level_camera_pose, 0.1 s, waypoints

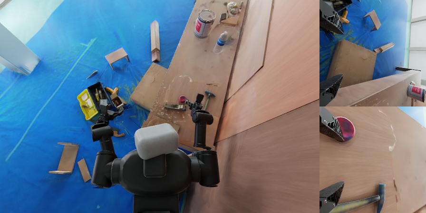R 298 1241 541, 14 74 66, 95 8 -29, 92. L -353 1152 468, 23 56 79, 96 -2 -27, 92. Camera 1294, 0 93 37, 100 0 0
R574810385514574566595508471092 L412788367523556579596498473092

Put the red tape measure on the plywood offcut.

R553809392499588548600505492092
